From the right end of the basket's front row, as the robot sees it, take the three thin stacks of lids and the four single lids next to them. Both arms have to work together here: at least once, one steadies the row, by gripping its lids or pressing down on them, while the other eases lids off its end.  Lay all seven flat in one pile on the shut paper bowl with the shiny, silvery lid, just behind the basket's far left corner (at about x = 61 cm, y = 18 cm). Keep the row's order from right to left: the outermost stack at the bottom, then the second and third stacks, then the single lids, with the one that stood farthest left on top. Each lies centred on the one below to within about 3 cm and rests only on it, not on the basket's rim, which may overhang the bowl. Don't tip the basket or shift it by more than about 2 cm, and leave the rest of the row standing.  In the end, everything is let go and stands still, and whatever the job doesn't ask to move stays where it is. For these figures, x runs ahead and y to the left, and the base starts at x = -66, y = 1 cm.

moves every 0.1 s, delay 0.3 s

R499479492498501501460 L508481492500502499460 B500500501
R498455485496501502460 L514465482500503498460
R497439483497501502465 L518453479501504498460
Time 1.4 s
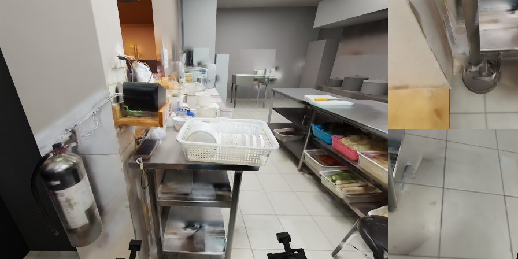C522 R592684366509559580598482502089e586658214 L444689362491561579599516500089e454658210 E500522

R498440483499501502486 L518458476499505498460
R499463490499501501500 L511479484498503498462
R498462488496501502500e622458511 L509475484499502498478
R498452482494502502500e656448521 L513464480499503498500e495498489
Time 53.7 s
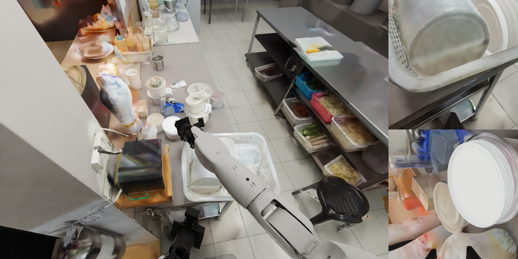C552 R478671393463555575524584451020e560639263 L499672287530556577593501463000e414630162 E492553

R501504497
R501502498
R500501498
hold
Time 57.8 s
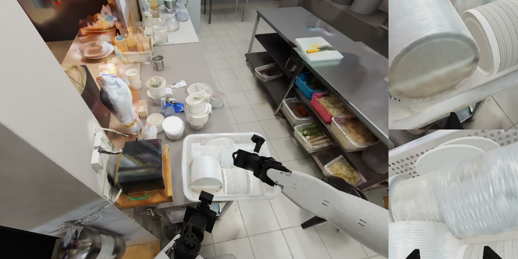C552 R546664341475570567591540492043e642618235 L510673299531560574592501461000e426639173 E492553

R527505473499494493500 L526503524498502501500
R522507479498496494500 L521496521
R519509483496495495500 L519496522500501500500
R518511483495493496500 L523502523
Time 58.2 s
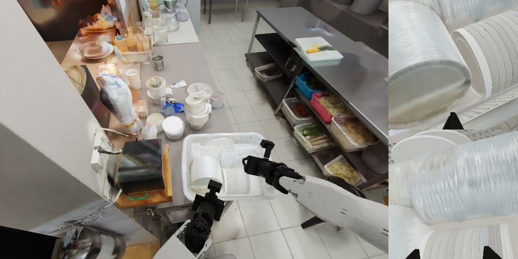C552 R556665334478572566595532497043e651610231 L518673307531561573592501460000e434644182 E492553

R522514480494491496500 L528507526498502501500e520506535
R518511485496495497500 L521499519e511503527
R509512492494495500500 L518498521
R501517493491493503500 L518502524500500501500
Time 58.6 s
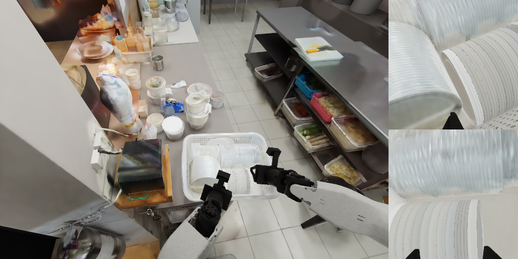C552 R564670327478576561597525504043e658601229 L527674315532562572591501459000e441647191 E492553

R502519495490491503500 L525508526
R502510499495495501500 L522499517
R501511502496496501500 L520500519500501500500e510499525
R497516501494494503500 L520506519e509498527
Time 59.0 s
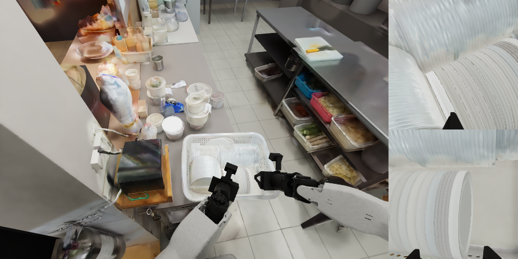C552 R567676322472582550596526510043e661595229 L534677323533563570591500458000e447649201 E492553

R497518502493494503500 L518511520499502501500
R494514506497498501500 L509509515
R490510508 L505508508
R488509506 L503512500
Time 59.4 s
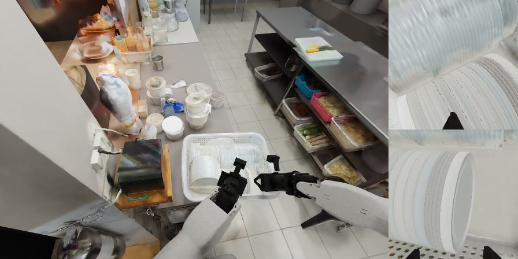C552 R568683321467585540594529516043e660596231 L543680329534565568590500455000e453649210 E492553

R492505504 L503510498
R497501503 L500507498
R498498502 L498505498
R498497502 L499503498
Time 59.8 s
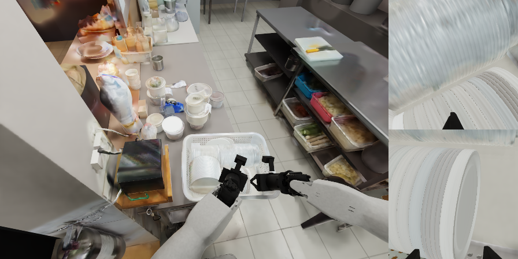C552 R565688323466586539594530516043e657602231 L545683333534564569590500455000e455649214 E492553

R498498502 L498505497
R499498501 L499505497e493498503
L499506497e492498504
L497506498
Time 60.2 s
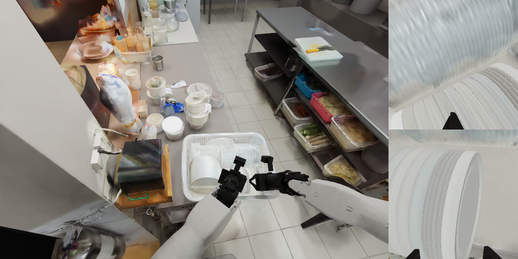C552 R565688323466585539594531516043e656603231 L544685333534564569590500456000e454649214 E492553

L495503502
L496502502
L498501502
L498500501
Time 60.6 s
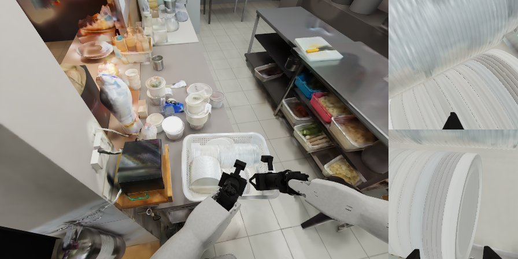C552 R565688324466585539594530516043e656603232 L545688331535564568589499454000e452649214 E492553

L499499501
L499498501
L499498501
hold
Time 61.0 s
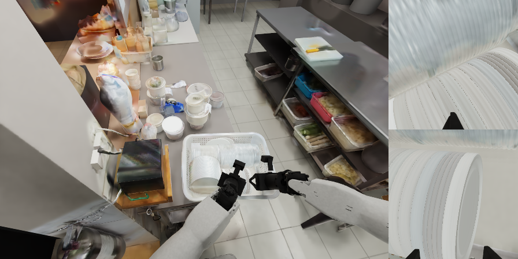C552 R565688324466585539594531516043e656603232 L544688331535564568589500455000e452649214 E492553

hold
L499498501
hold
R499501501 L500500500
R497504502 L499501500
R497505504 L499501500
R496503504 L499502500
R498500502
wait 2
R500498501
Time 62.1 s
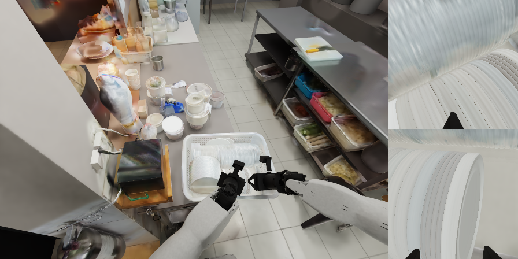C552 R564690324466586539594531516043e655604232 L544689331535564569589500455000e451649214 E492553

hold
hold
hold
hold
hold
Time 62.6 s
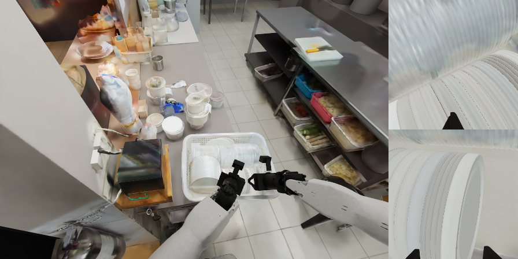C552 R564690324466586539594531516043e655605232 L544689332535563569589500455000e451649214 E492553

R499501502 L499500499
R497504503 L499501499
R496506503
R495506501 L498502499
R497503500 L499502499
hold
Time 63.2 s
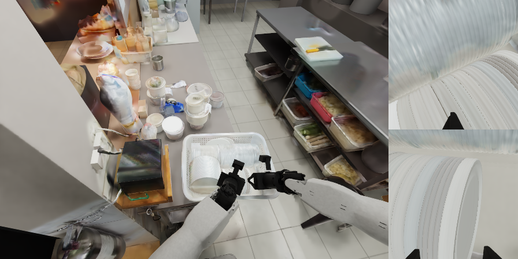C552 R564691326466585539594530516043e654605232 L544689332535563569589500455000e451649214 E492553

hold
hold
hold
hold
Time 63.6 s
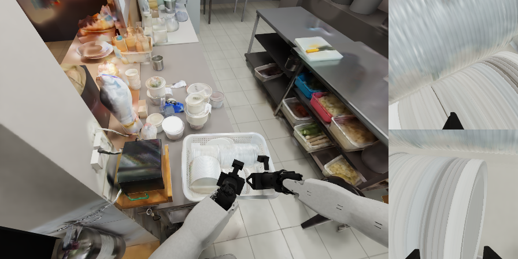C552 R563692326465585539594531516043e653607232 L544689332535563569589500455000e451649214 E492553

hold
R503500500
R507500500
R511500500
R513500500
R511500500
R509500499
R509500499
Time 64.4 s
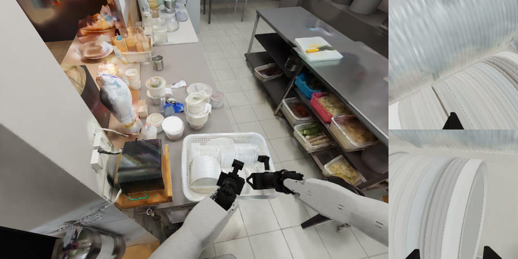C552 R564692326464585539593532517043e653606233 L544689332535563570589500455000e451649214 E492553

R509500499
R507496499499498506500
R504492500499495511500
R507494501500497506500
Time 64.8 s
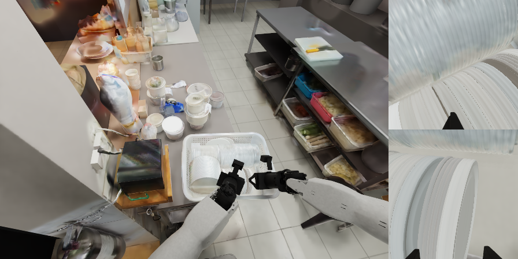C552 R566692326464585539593531517043e655604232 L543689332535563570589500455000e451649214 E492553

R507497502
R502498500
R498498499
R498498499
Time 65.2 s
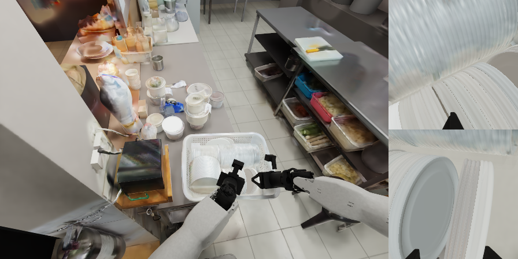C552 R569691326456582536590539521043e657600233 L543689332535563570589500455000e451649214 E492553

R499498499
R499498500
hold
hold
